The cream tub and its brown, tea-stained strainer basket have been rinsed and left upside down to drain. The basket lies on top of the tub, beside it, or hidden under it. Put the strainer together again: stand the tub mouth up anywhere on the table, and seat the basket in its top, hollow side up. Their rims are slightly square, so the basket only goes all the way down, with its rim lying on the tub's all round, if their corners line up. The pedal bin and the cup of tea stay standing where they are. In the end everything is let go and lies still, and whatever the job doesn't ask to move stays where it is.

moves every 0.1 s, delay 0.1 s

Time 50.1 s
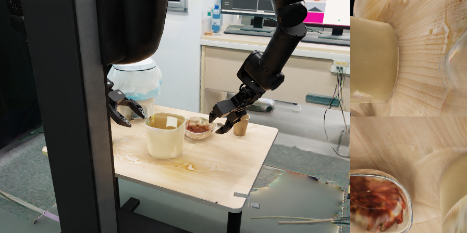C525 R538655557458576550451434557040e574529485 L467650551574556462544504590092e371548554

R495509506500500500492
R494509505500500501494
R495508504
R496508504
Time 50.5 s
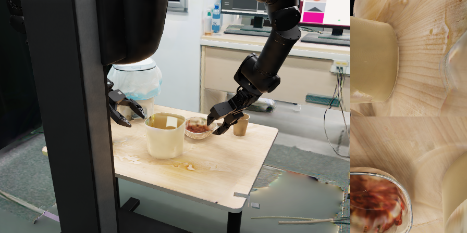C525 R536658560457575550451434557033e571532488 L467650551574556462544504590092e371548554

R496507504
R496506504
R497505503
R497505503
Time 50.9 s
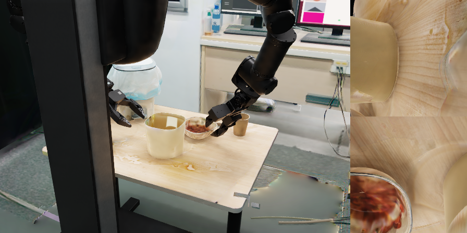C525 R535661562457575550451434557033e569535490 L467650551574556462544504590092e371548554

R498504502
R498502501500500500487
R499500500500500500487
R499500499500500500490
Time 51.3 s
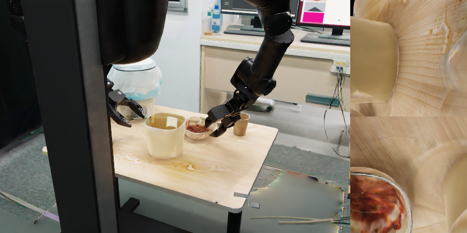C525 R534662563457575550451434557027e568536491 L467650551574556462544504590092e371548554

hold
hold
hold
hold
R501500500500500500489
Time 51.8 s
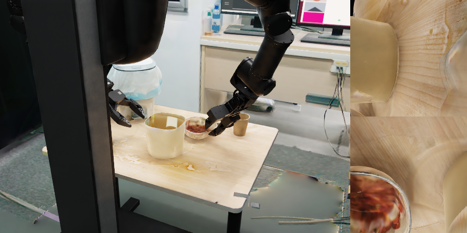C525 R534662563457575550451434557020e568536491 L467650551574556462544504590092e371548554

R500500500500500500489
R500500500500500500492
hold
hold
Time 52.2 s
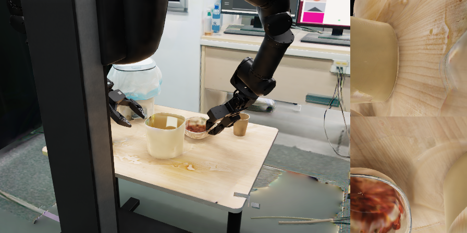C525 R534662563457575550451434557009e568536491 L467650551574556462544504590092e371548554

hold
hold
R500499500500500500491
R500498500500500500491
R500496500500500500493
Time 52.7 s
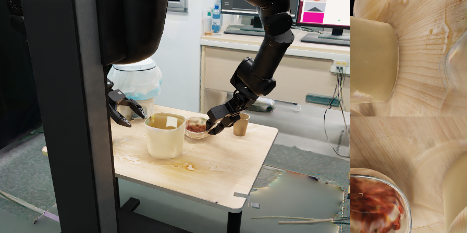C525 R534662562457575550451434558008e568536491 L467650551574556462544504590092e371548554

R501495501500500500493
R501490503500500500493
R501485503
R500486503
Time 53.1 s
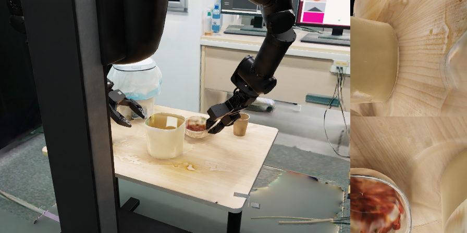C525 R534660562457576549451435558008e569534490 L467650551574556462544504590092e371548554

R501492503
R500497502
R500499502
R500499502
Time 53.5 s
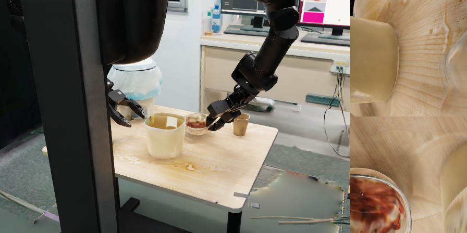C525 R534657562457576549451435558008e571532489 L467650551574556462544504590092e371548554

R500499502
R501499502
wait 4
R499494500501499500493
R499488500500498500493
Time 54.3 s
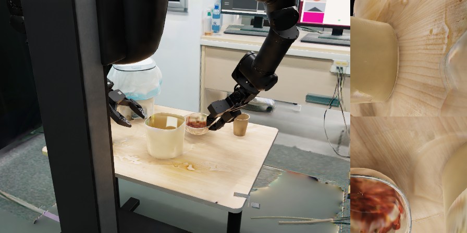C525 R534657562457575550451434558008e571532489 L467650551574556462544504590092e371548554

R500485499500498500493
R500484499500498500493
R499485497500498500493
R499490498
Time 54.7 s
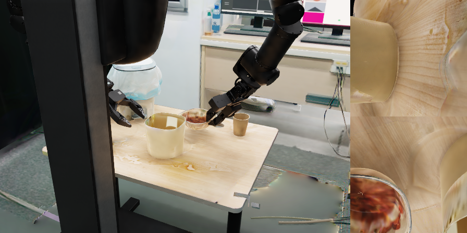C525 R533651563456575549449434556008e574528488 L467650551574556462544504590092e371548554

R499490497500498500493
R498488496499497500493
R499485497
R499485498500498500493
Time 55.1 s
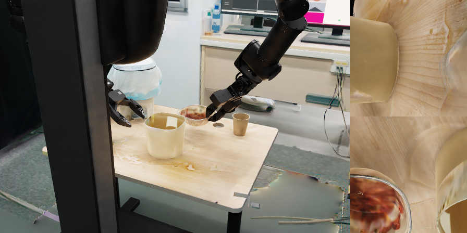C525 R533646562455576547448434555008e576525487 L467650551574556462544504590092e371548554

R498485497500497500493
R498490497
R498490497500498500493
R497489494
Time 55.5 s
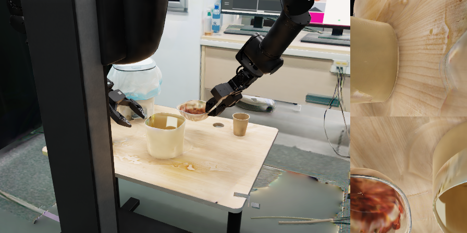C525 R532641561453575546446434553008e578521485 L467650551574556462544504590092e371548554

R496486495500497500493
R496486495500497500493
R496486495500497500493
R497491495
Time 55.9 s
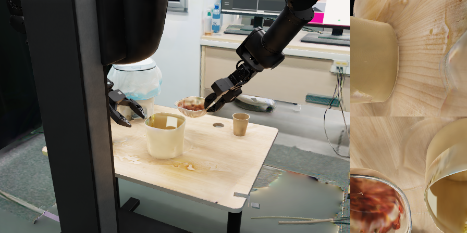C525 R531636560452575544444434550008e580518483 L467650551574556462544504590092e371548554

R496492494499498500493
R494491492499497500493
R493488492500497500493
R493489492500497500493
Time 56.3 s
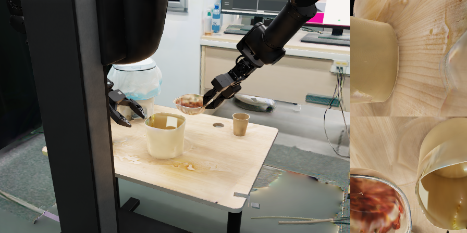C525 R529632558450576542442435549008e581515481 L467650551574556462544504590092e371548554

R493489491499497500493
R495492494
R493494493500498501493
R491495490500497501493
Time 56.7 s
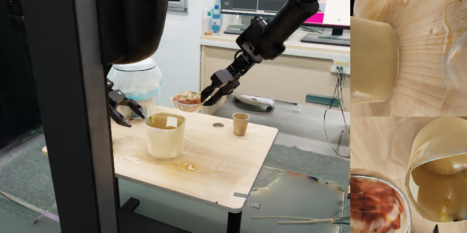C525 R526628556449576540440435547008e582513479 L467650551574556462544504590092e371548554

R489494488500496500493
R490494489500497500493
R490494489499497500493e502500490
R494496492
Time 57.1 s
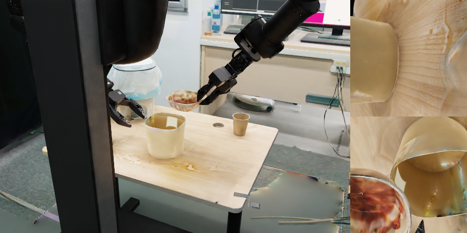C525 R522625552447576538438435544008e583512477 L467650551574556462544504590092e371548554

R492497492500498501493
R490500489
R488500487500497500493
R487500486499497500493
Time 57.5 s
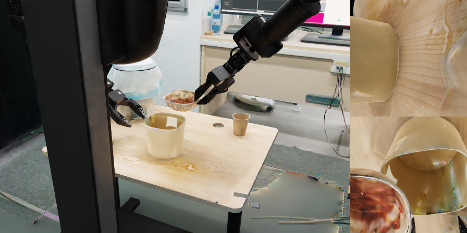C525 R519624549446576537437435542008e583512475 L467650551574556462544504590092e371548554

R488500487499497500493
R492500491
R493501490500498501493
R491502489
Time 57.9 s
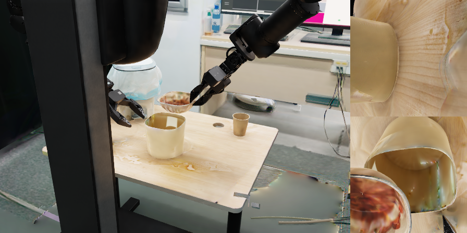C525 R515624545445576534435435539008e584512474 L467650551574556462544504590092e371548554

R489503487499498500493
R489503487
R491502489499498500493
R492503489
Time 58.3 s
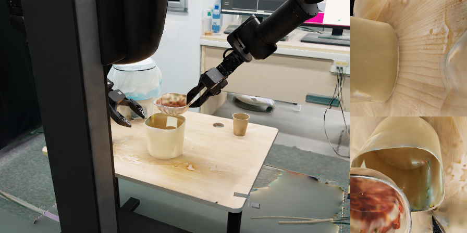C525 R512624542444576533434435538008e584513473 L467650551574556462544504590092e371548554

R494502492
R494502492500499501493
R494503492
R494503492499499500493
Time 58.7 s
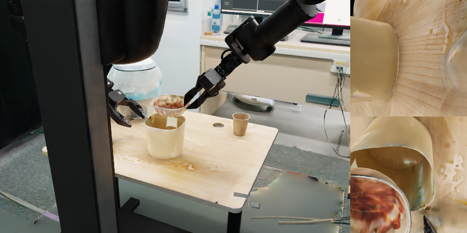C525 R510625539443576532434435536008e583513472 L467650551574556462544504590092e371548554

R494502492
R495502494
R495502494
R495502493499499500493
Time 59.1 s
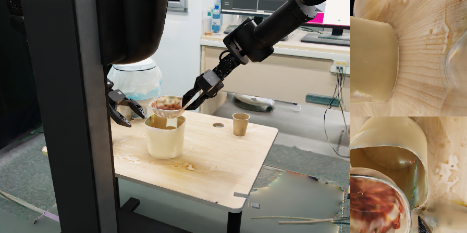C525 R508625538443576531433435536008e583513472 L467650551574556462544504590092e371548554

R495502493
R496502494
R495502494500499501493
R495502494
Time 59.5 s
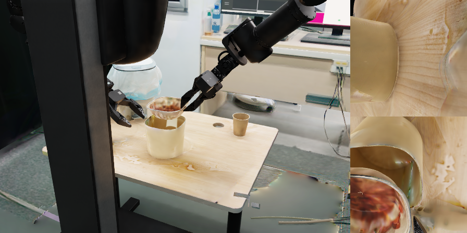C525 R507626536443576530433435535008e583514472 L467650551574556462544504590092e371548554

R495502494
R495502494499499500493
R495502494
R496502495
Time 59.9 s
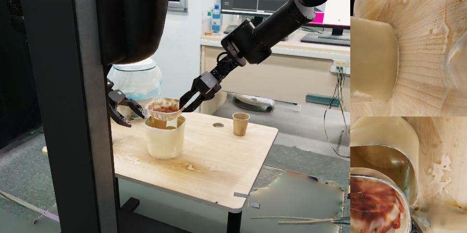C525 R505626535442576530432435535008e583514472 L467650551574556462544504590092e371548554

R497502495
R498501497
R498501497
R498501498
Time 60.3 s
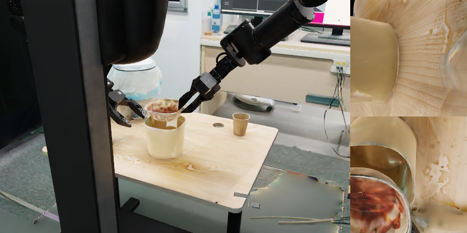C525 R505627534442576529432435535008e583514472 L467650551574556462544504590092e371548554

R499501498
R499500498
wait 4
R500507500500498498493
R500512501499497496493
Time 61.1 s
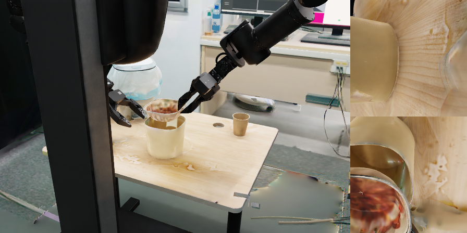C525 R504627534442576529432435534008e583515472 L467650551574556462544504590092e371548554

R500513502499498496493
R500512502499499496493
R500514501499499496493
R499513501499499497493
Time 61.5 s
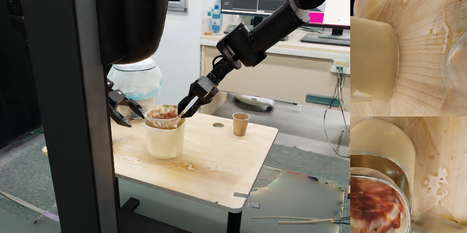C525 R505632534446580526428440534008e582517476 L467650551574556462544504590092e371548554

R499511500
R499508500
R500507501
R500506501
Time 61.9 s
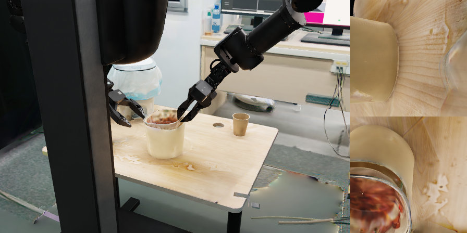C525 R504636534448581525426442534008e581519478 L467650551574556462544504590092e371548554

R499503501500500500514
R497499501500500500509
R499497501500500500521
R500495501500500500515
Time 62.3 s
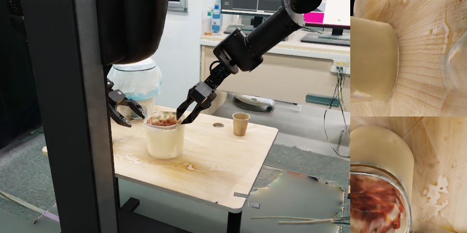C525 R504637534448581525426442534017e581519479 L467650551574556462544504590092e371548554

R502493501500500500526
R503492500501500500519
R505489500501500500525
R506487499500500500517
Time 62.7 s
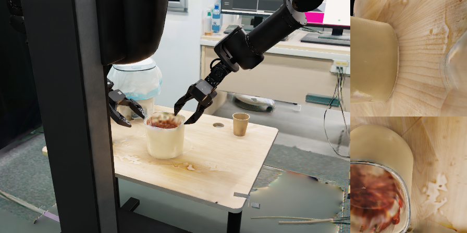C525 R505634533448581525426442534043e581518477 L467650551574556462544504590092e371548554

R507486499500500500511
R505490500
R506490500501500499513
R506488498500500499512
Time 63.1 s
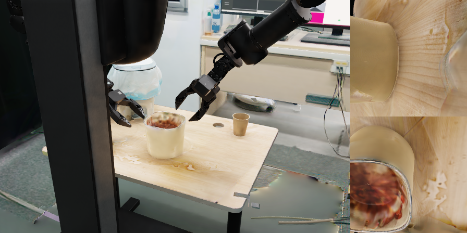C525 R507630533448581525426442534058e583515474 L467650551574556462544504590092e371548554

R507486498500500500509
R505490500
R505490500501500500513
R505487498501500500512
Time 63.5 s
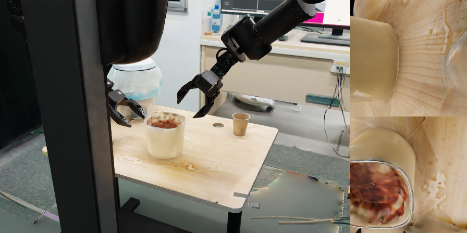C525 R509626532448581525426442534069e584512471 L467650551574556462544504590092e371548554

R507486498500500500510
R505490500
R505490501501500500513
R506487499501500500512
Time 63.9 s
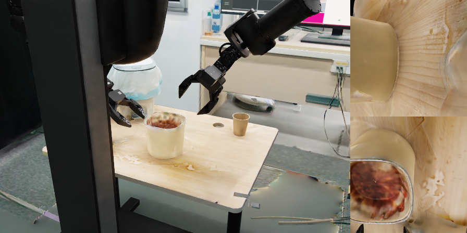C525 R511622530447581525426442535081e585509467 L467650551574556462544504590092e371548554

R507485499500500499510
R505489501
R502494502
R501499501
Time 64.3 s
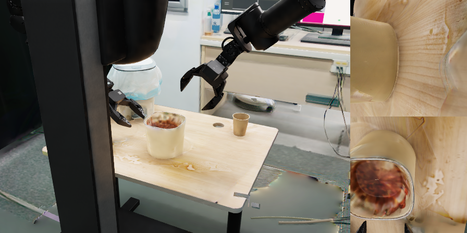C525 R512617530448582525426442535092e585507464 L467650551574556462544504590092e371548554

hold
hold
hold
hold
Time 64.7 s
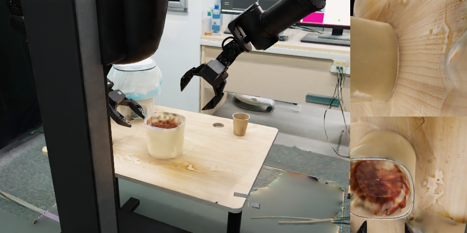C525 R512617530448582525426442535092e585507464 L467650551574556462544504590092e371548554

hold
hold
hold
hold
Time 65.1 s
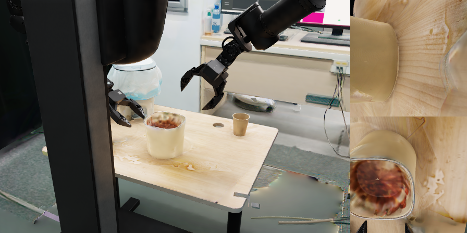C525 R513617530448582525426442535092e585507464 L467650551574556462544504590092e371548554

hold
hold
hold
hold
